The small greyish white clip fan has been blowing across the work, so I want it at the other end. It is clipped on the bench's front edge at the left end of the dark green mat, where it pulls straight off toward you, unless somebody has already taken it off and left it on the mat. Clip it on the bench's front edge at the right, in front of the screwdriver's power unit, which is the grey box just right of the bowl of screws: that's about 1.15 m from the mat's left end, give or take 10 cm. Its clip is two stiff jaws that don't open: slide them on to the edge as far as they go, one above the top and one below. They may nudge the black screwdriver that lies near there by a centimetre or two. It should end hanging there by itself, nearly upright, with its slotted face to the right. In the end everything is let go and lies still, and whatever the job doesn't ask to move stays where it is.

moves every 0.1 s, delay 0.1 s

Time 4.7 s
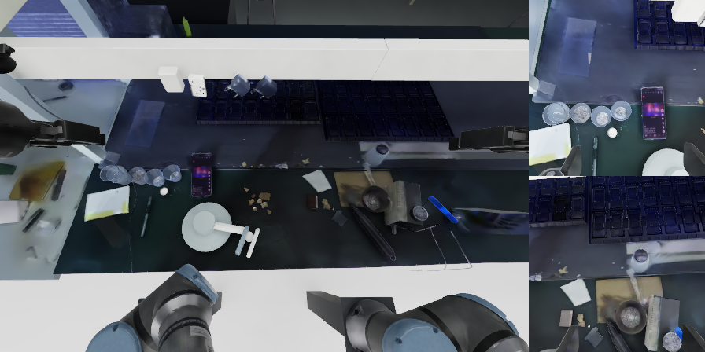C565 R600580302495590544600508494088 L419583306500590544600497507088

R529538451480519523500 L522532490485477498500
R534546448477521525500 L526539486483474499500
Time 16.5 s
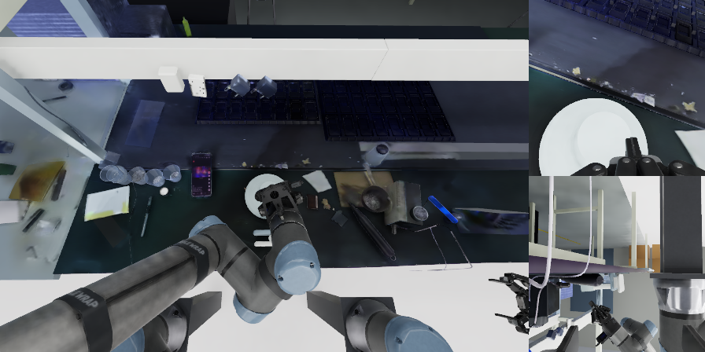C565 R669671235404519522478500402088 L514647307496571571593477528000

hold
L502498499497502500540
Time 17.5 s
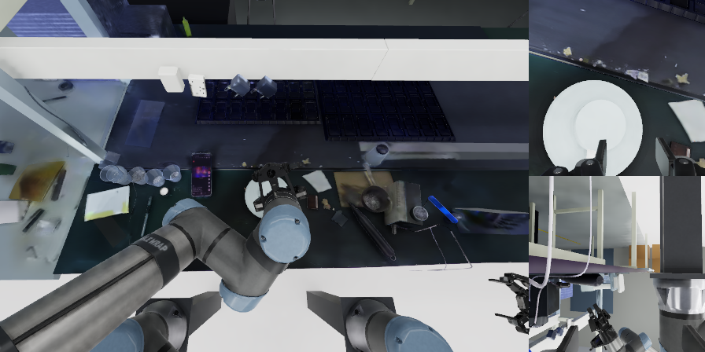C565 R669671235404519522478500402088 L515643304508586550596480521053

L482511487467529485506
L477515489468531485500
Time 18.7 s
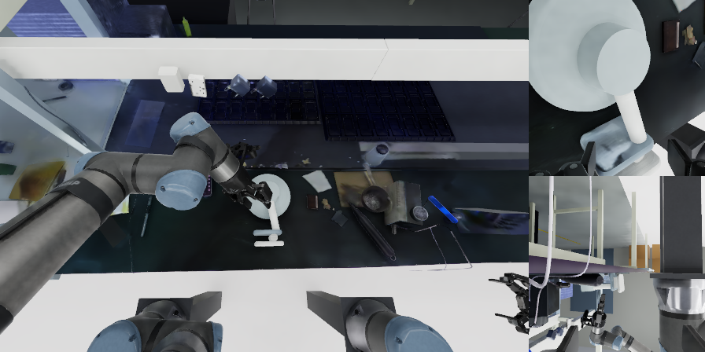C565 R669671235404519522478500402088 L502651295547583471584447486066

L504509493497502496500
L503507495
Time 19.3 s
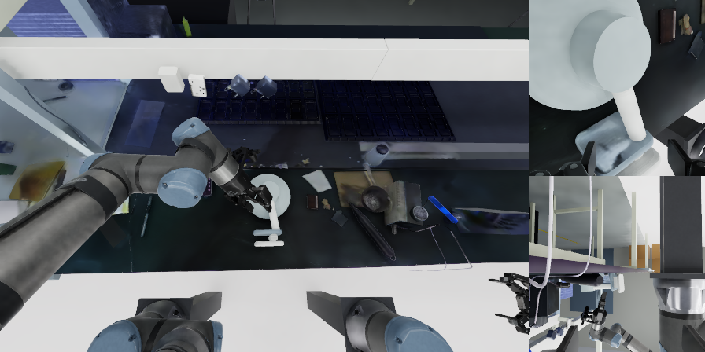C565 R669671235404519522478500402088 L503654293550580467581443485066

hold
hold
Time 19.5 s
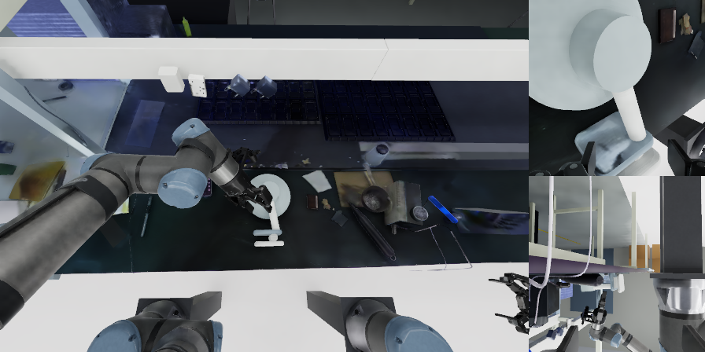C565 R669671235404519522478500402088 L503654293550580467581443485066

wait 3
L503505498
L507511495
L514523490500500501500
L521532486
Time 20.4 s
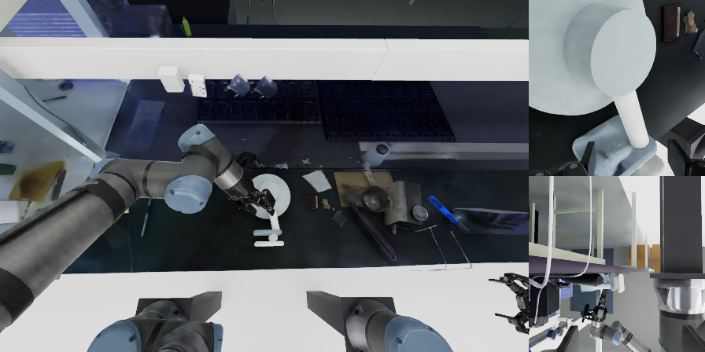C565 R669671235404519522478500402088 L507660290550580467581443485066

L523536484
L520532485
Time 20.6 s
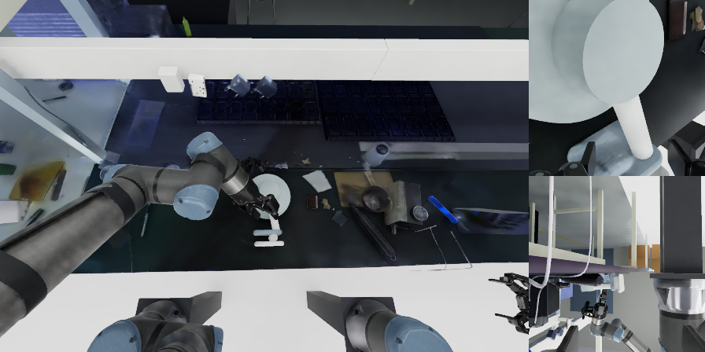C565 R669671235404519522478500402088 L509664289549581467581444485066

L517527488
L514523490
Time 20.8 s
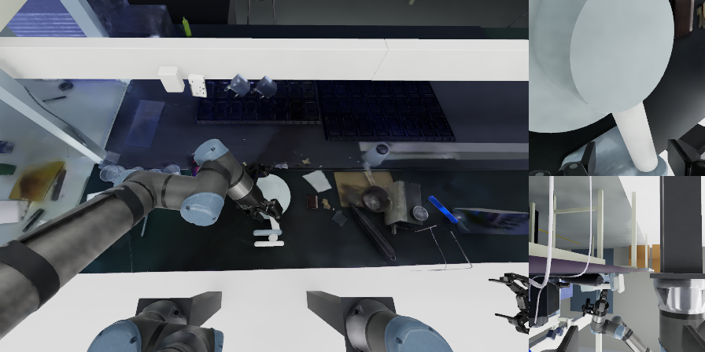C565 R669671235404519522478500402088 L512669287549581467582444485066

L510516493
L507510495
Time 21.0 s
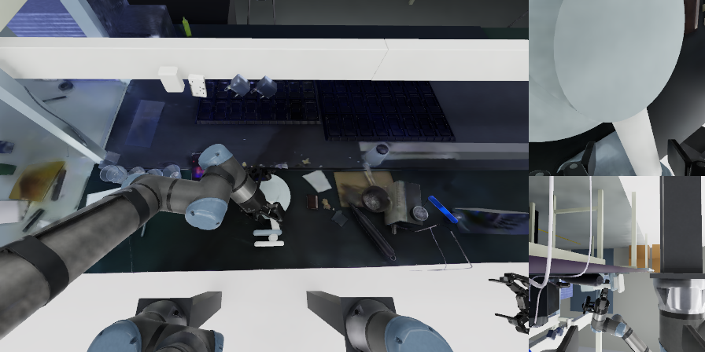C565 R669671235404519522478500402088 L513671286549581467582444485066

L504505497
L502503498
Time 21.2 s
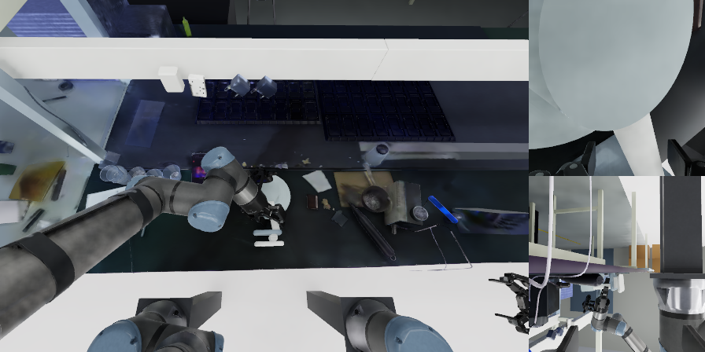C565 R669671235404519522478500402088 L514672286549581467582444485066

L501501499
hold
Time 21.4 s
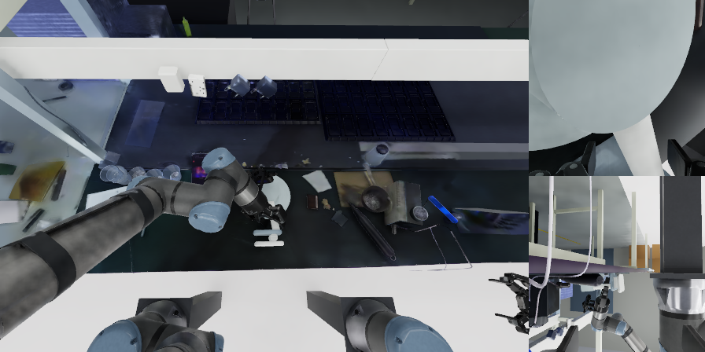C565 R669671235404519522478500402088 L514672285549581467582444485066

hold
hold
L500500500500500500460
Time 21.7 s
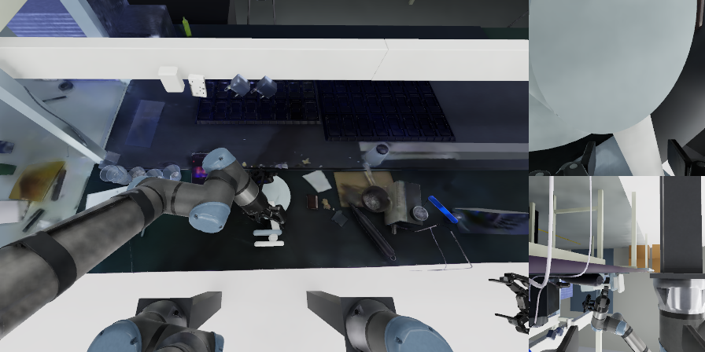C565 R669671235404519522478500402088 L514672285549581467582444485066

L500500500500500500460
L500500500500500500460
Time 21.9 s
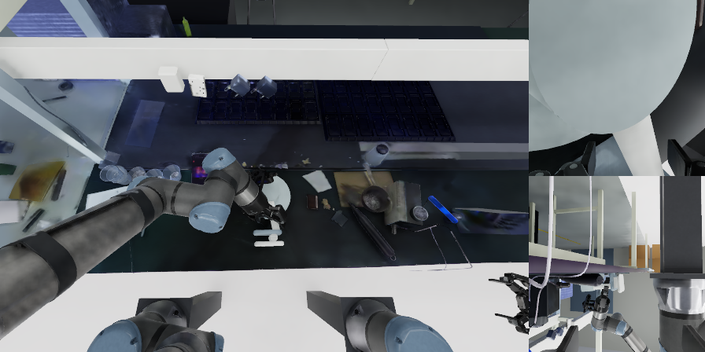C565 R669671235404519522478500402088 L514672285549581467582444485066

hold
L500500500500500500460
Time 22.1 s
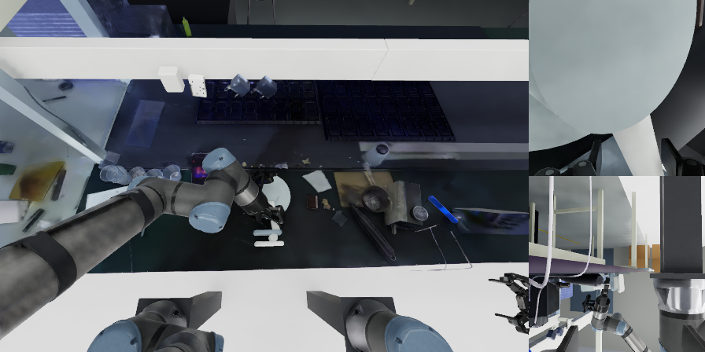C565 R669671235404519522478500402088 L514672285549581467582444485052

L500500500500500500460
L500500500500500500460
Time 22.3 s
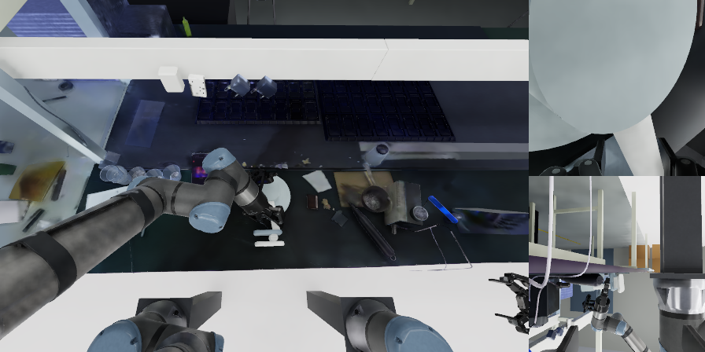C565 R669671235404519522478500402088 L514672285549581467582444485049

L500500500500500500460
hold
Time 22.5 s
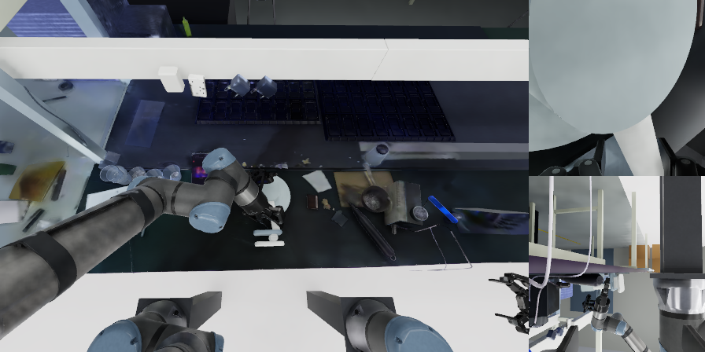C565 R669671235404519522478500402088 L514672285549581467582444485049

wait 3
L500499500
L500497500
L500494500
L500491500
L500488501
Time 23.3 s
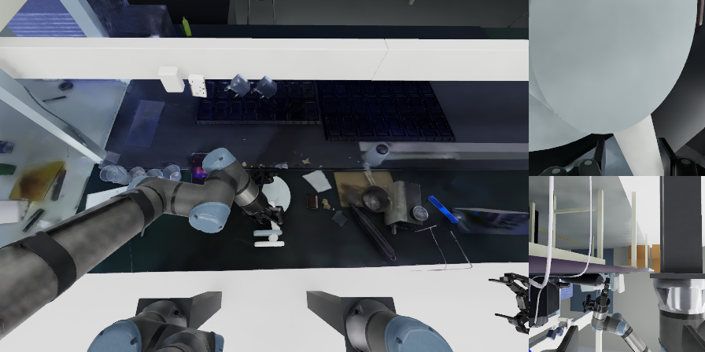C565 R669671235404519522478500402088 L514672285549581467582444486049

L500486502
L500486501
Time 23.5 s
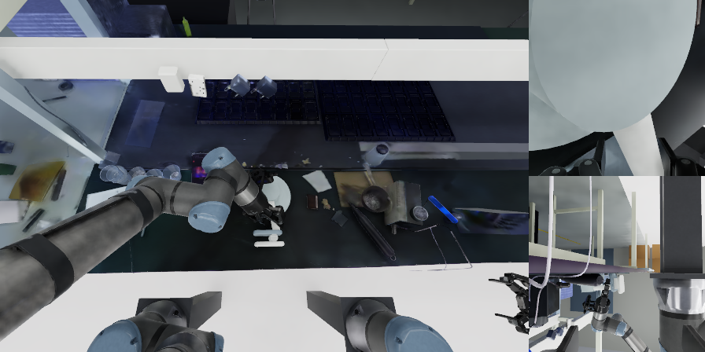C565 R669671235404519522478500402088 L514671285549581467582444486049

L500487501
L500490501
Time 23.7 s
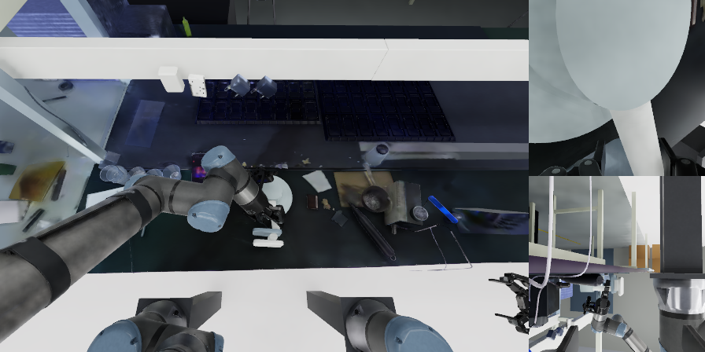C565 R669671235404519522478500402088 L514669285549581467582444486049

L500493502
L500496502
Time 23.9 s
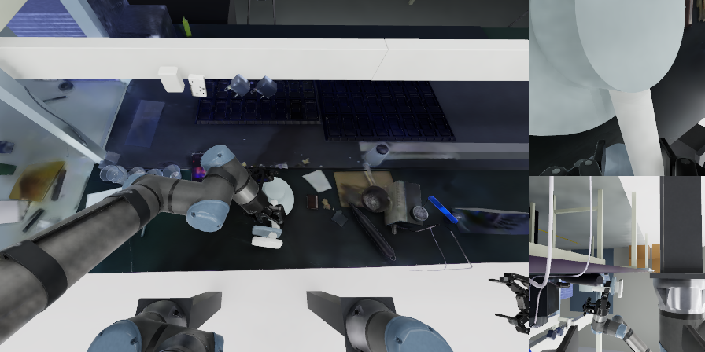C565 R669671235404519522478500402088 L514668285549581467582444486049

L500497502
L500498502
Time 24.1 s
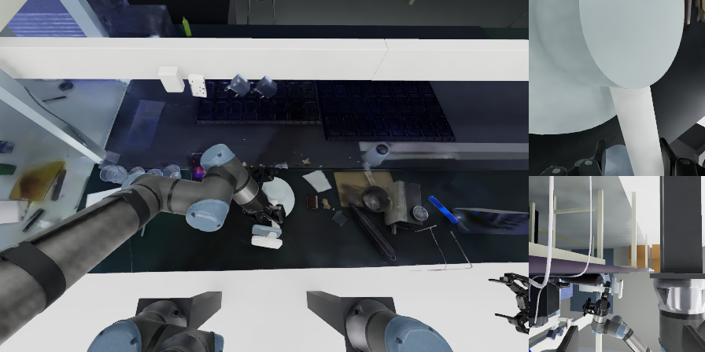C565 R669671235404519522478500402088 L514668285549581467582444486048

L500498501
L500498501
hold
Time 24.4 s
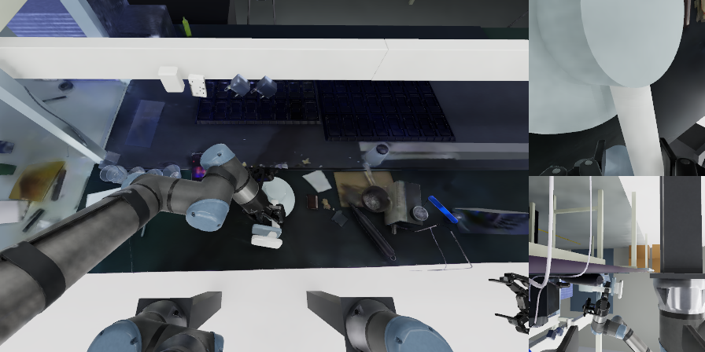C565 R669671235404519522478500402088 L514668285549581467582444486048

hold
hold
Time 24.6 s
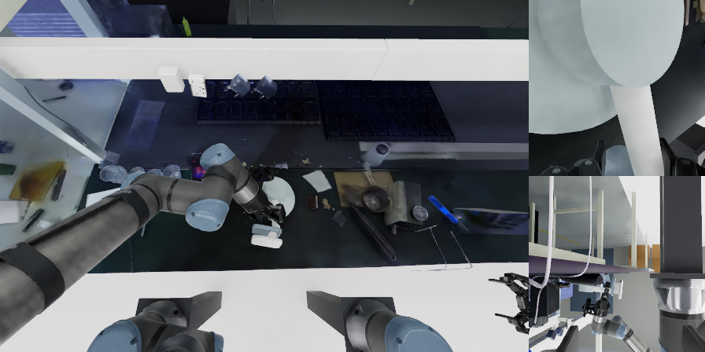C565 R669671235404519522478500402088 L514667285549581467582444485048

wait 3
L500502499498502500490
L499503498497504501490
L498504498495507500490
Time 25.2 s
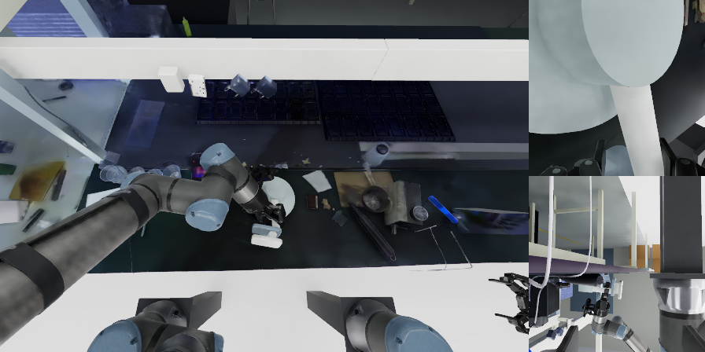C565 R669671235404519522478500402088 L514667285549581467582444485048

L498505497494509500490
L497505496493510498490
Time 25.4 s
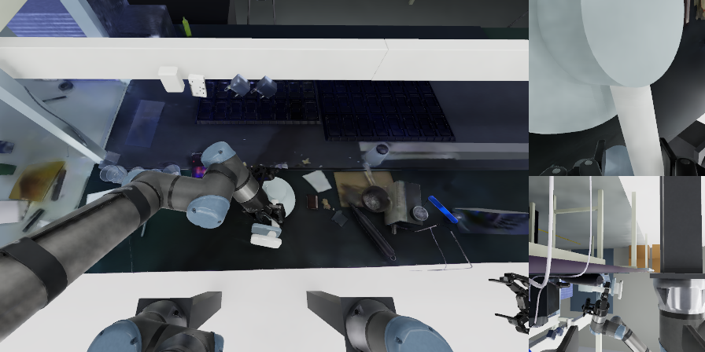C565 R669671235404519522478500402088 L514668285548580463581444484048

L496505496493510497490
L495504496493510495490
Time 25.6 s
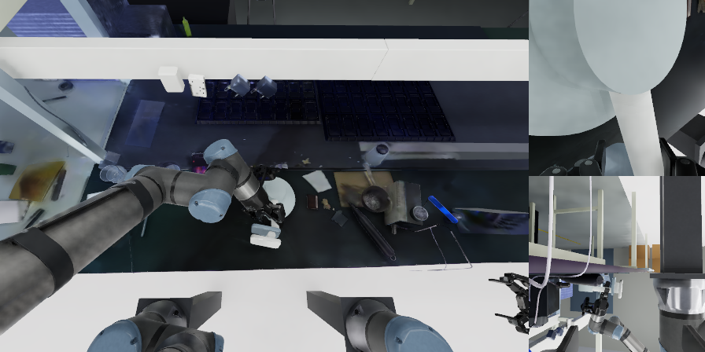C565 R669671235404519522478500402088 L514668285547579460581443482048

L494504497493509493490
L494502498494508491490
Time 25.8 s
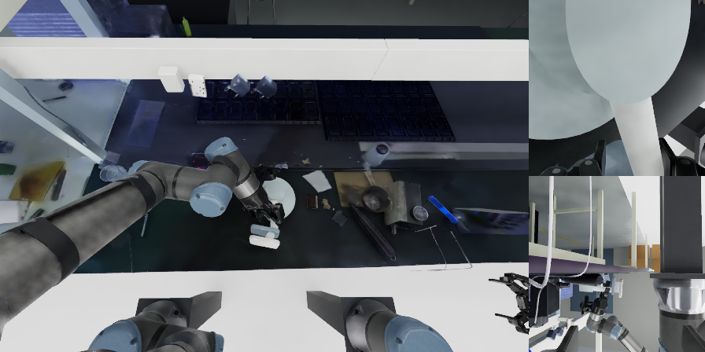C565 R669671235404519522478500402088 L513669284546577456579442480048

L494501498494507489490
L494499499495505488490
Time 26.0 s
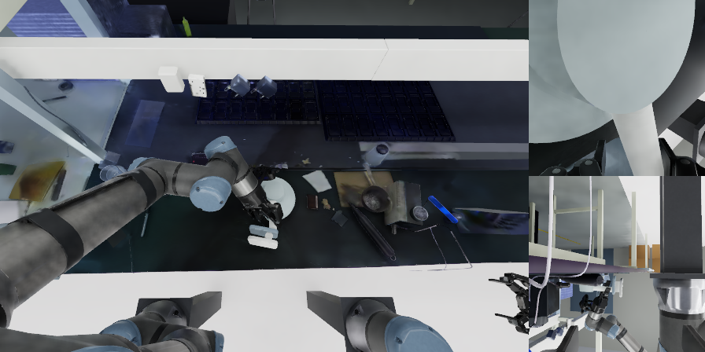C565 R669671235404519522478500402088 L512669284547574452576438479048

L493498500496504487490
L493497500497502486490
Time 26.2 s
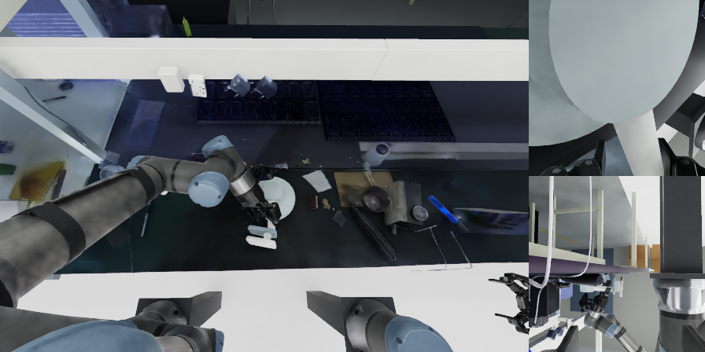C565 R669671235404519522478500402088 L512669284550571450572434479048

L493496500498501485490
L492495500498500484490
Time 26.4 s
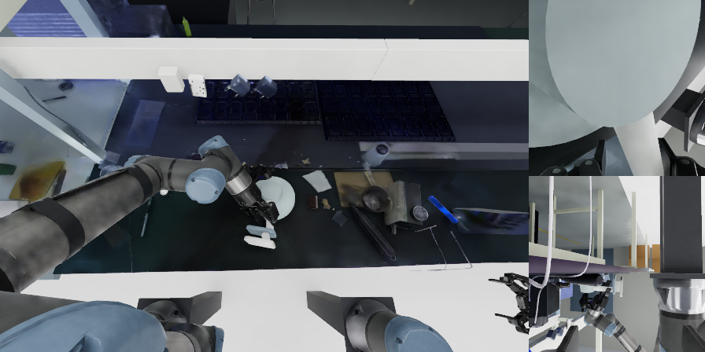C565 R669671235404519522478500402088 L511668284554566448567429479048

L492494499498500483490
L491493499499500482490
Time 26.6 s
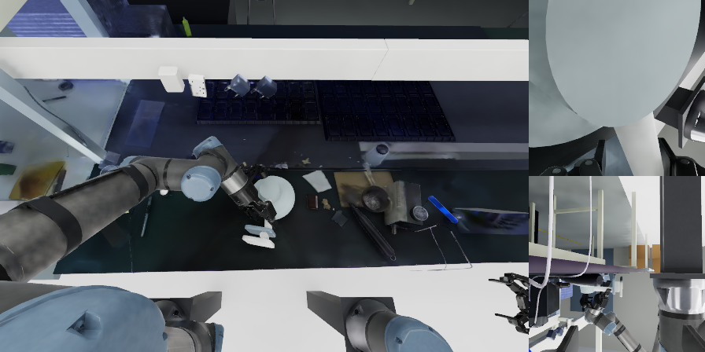C565 R669671235404519522478500402088 L510667284558562448562424479048

L490492498500500482490
L490491498501500481490
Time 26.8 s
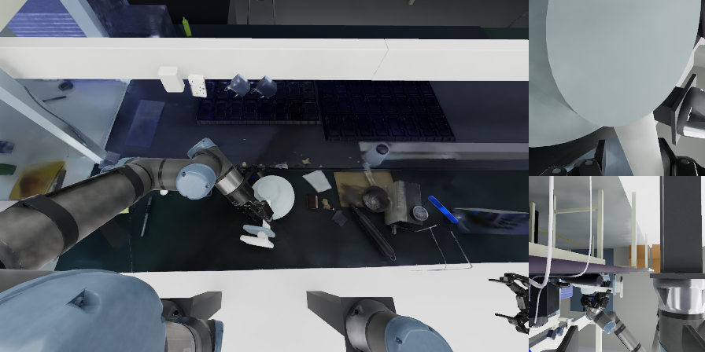C565 R669671235404519522478500402088 L509667284561559448558421479048

L489491498501500480490
L489491497502500480490
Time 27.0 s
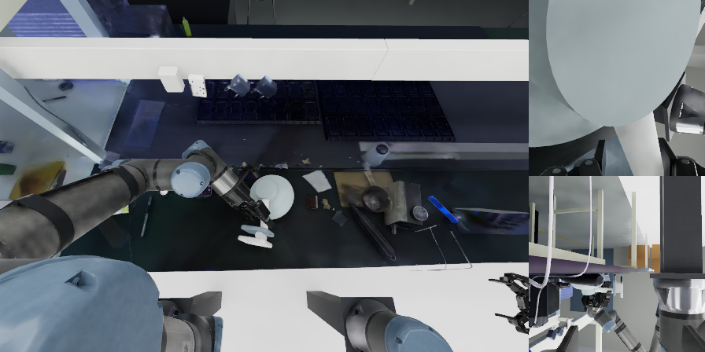C565 R669671235404519522478500402088 L507665284566554448551417478048

L488491497503500480490
L488491496504500480490
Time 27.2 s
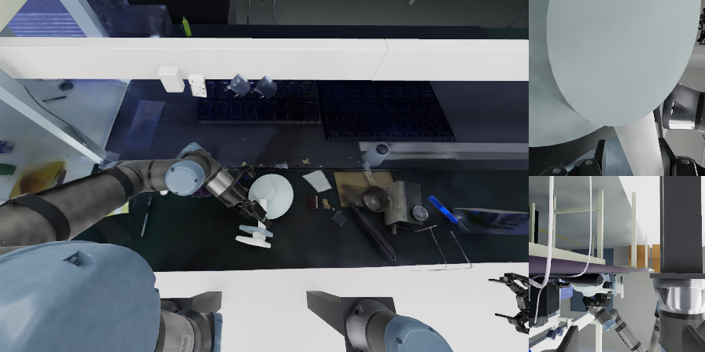C565 R669671235404519522478500402088 L506664284570549448544413478048

L488491495505500480490
L488492495505500481490
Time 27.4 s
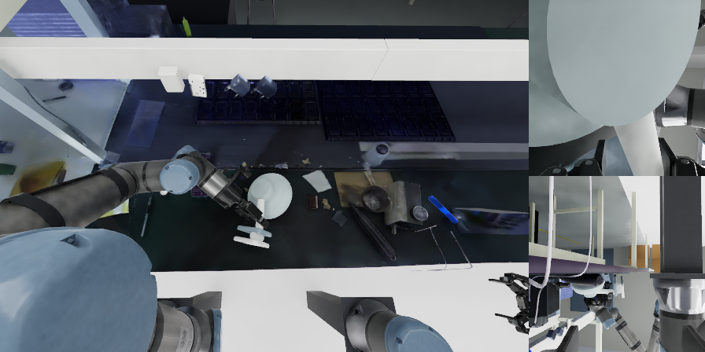C565 R669671235404519522478500402088 L504663283575543449535410475048

L489493495506499482490
L491495495505499485490
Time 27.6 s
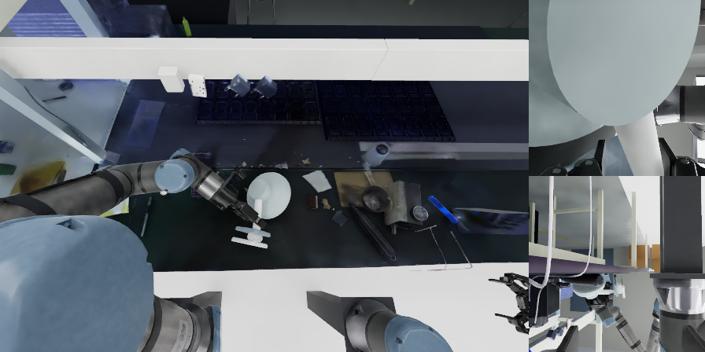C565 R669671235404519522478500402088 L503662283577539450529408474048

L492496495505499487490
L495498496503500491490
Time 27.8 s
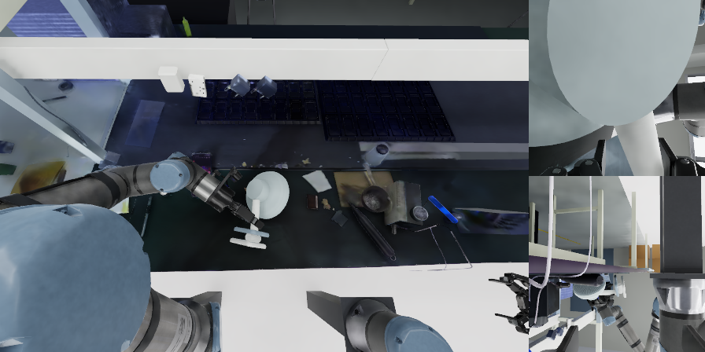C565 R669671235404519522478500402088 L502661283580535451523407471048

L497499497502500494490
L499500498501500497490
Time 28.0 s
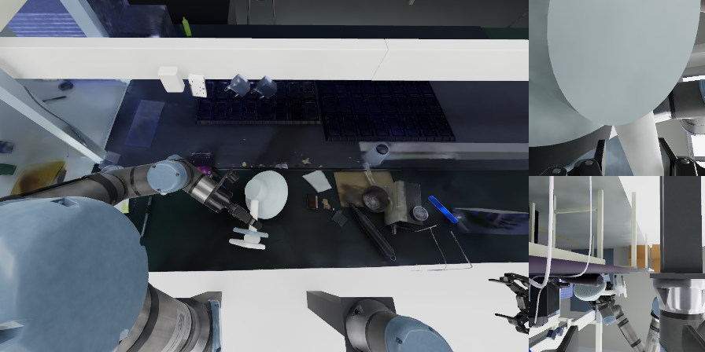C565 R669671235404519522478500402088 L501661282581533452519407470048

hold
hold
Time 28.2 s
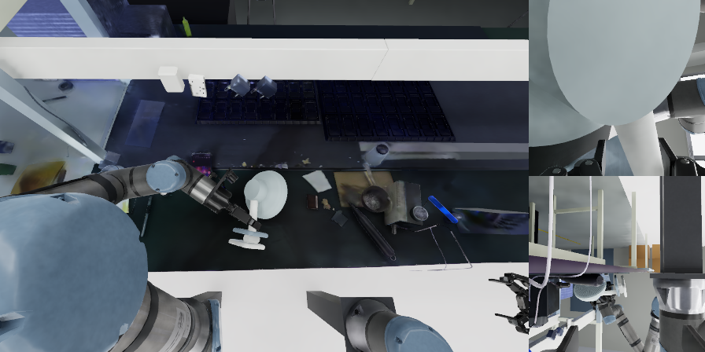C565 R669671235404519522478500402088 L501661282582532452518407469048

hold
hold
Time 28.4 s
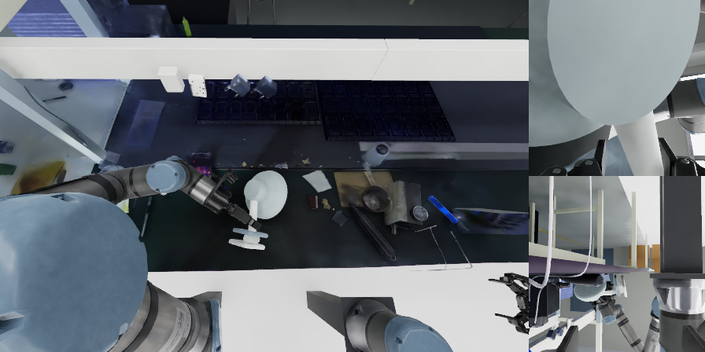C565 R669671235404519522478500402088 L501661282582531452517407469048

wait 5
L501494501501502499490
L501488503502503498490
L503484505506507495490
L504481508509511493490
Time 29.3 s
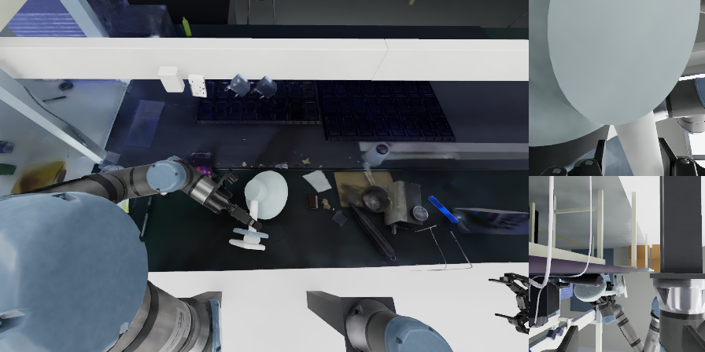C565 R669671235404519522478500402088 L501660282582530451516406468048

L506481509513514491490
L507482510514516489490
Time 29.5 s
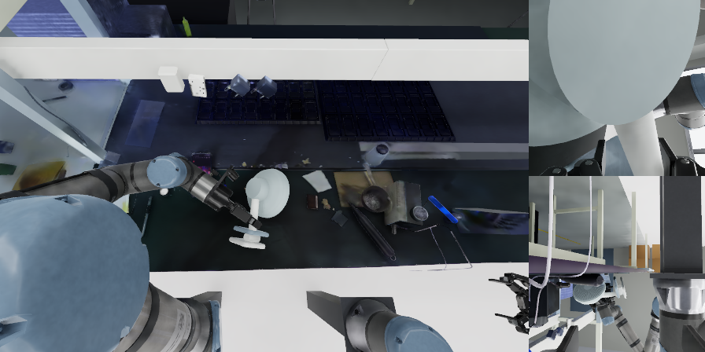C565 R669671235404519522478500402088 L501658283581530449513407465048

L510485509516516487490
L512486509517516486490
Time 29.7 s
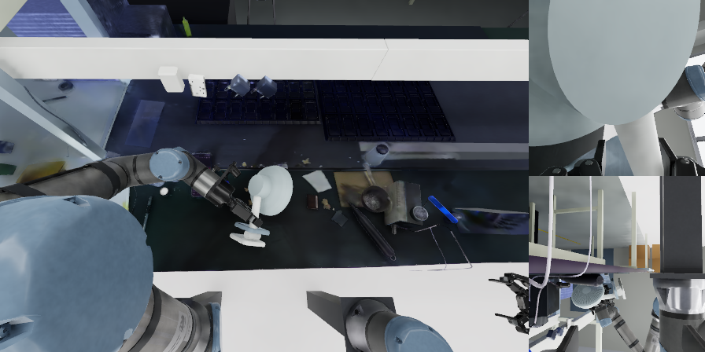C565 R669671235404519522478500402088 L502656284579530446506409459048

L516487507518516484490
L519487506518515483490
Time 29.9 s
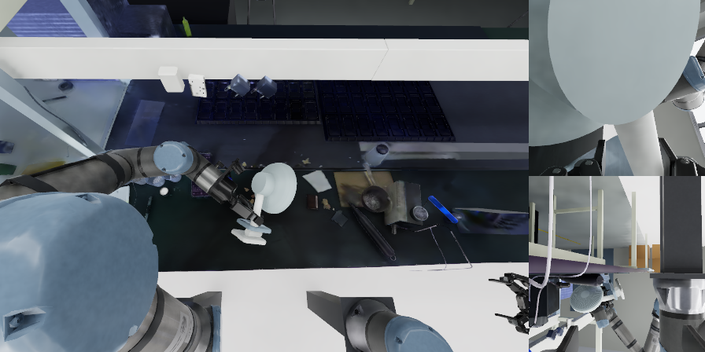C565 R669671235404519522478500402088 L504654285577529443498412453048

L524487503519514482490
L529486501520513481490
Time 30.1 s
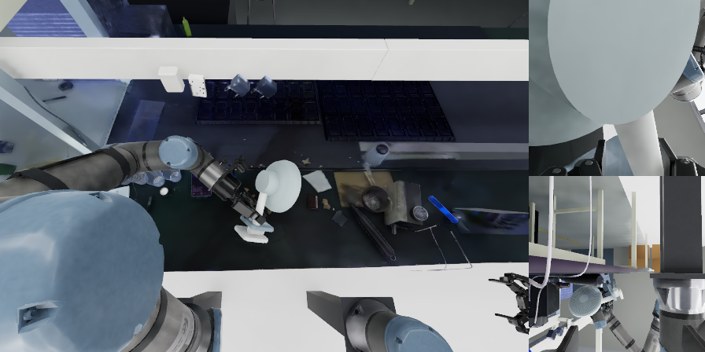C565 R669671235404519522478500402088 L506653286575529440489416446048

L535486498522511480490
L539487496524509479490
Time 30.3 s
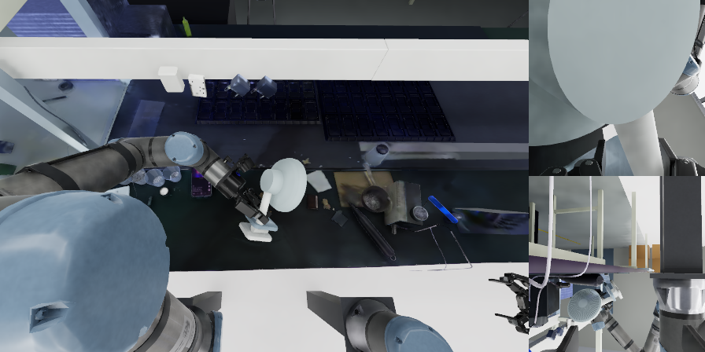C565 R669671235404519522478500402088 L509651286574528438480422441048

L545488493525508479490
L549489491527507479490
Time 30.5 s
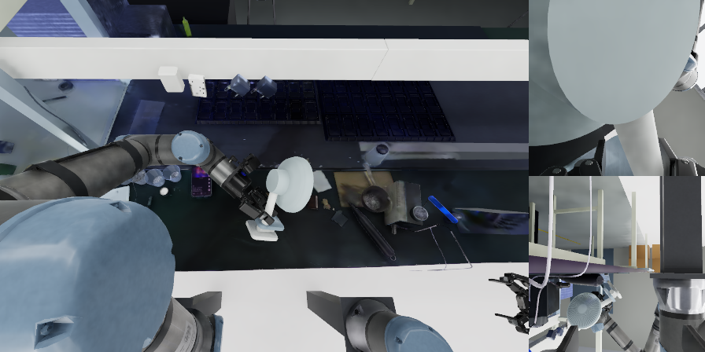C565 R669671235404519522478500402088 L515649285574527438469432433048

L555492488529506479490
L559495485531505480490
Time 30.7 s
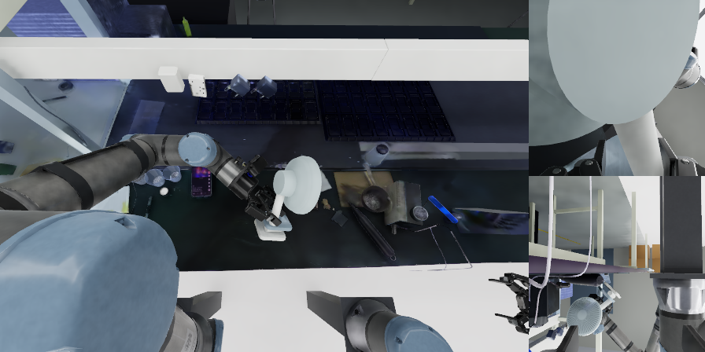C565 R669671235404519522478500402088 L519648285574527439463440429048

L565500482533504481490
L570503480535504482490
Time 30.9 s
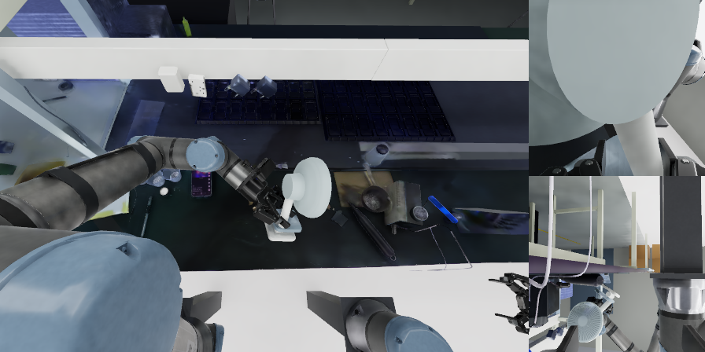C565 R669671235404519522478500402088 L526648283575529441457453423048

L579503476535504483490
L586502473535505485490
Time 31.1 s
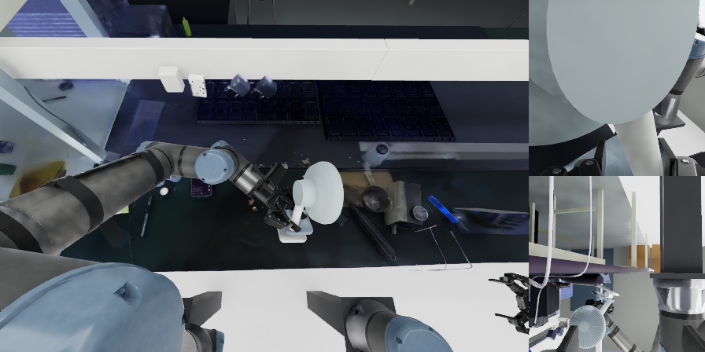C565 R669671235404519522478500402088 L537649280577532445452472417048

L592498470530506487490
L595493467525506490490
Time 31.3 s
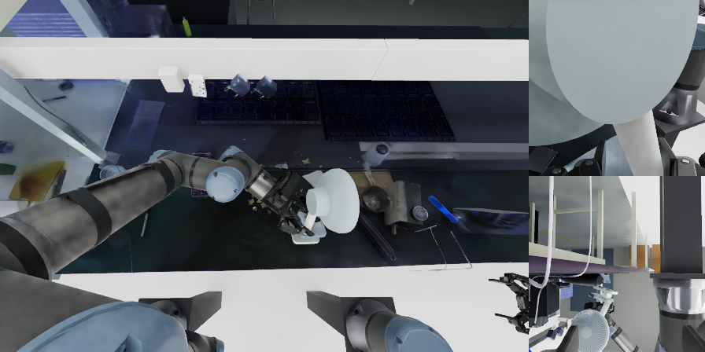C565 R669671235404519522478500402088 L545650278578535447450483415048

L597489465518506493490
L597488463512506496490
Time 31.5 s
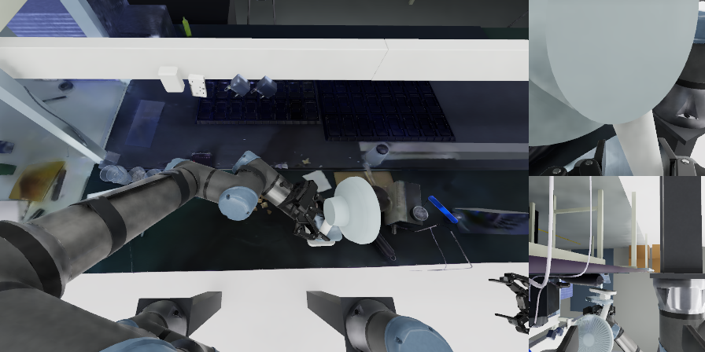C565 R669671235404519522478500402088 L556649275578538450447495415048

L597488461507506498490
L597488460504505500490
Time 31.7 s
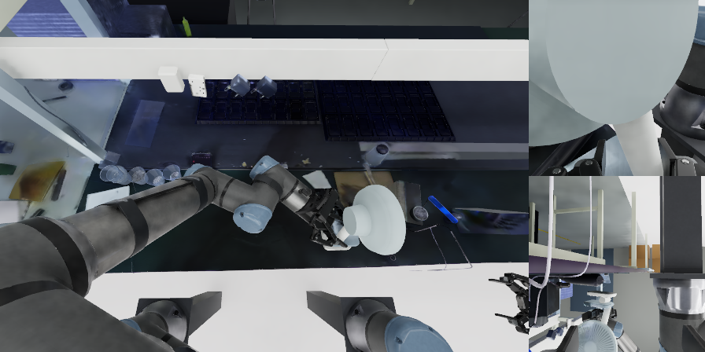C565 R669671235404519522478500402088 L567648271577539450445501416048

L596491456501504501490
L595494453499504502490
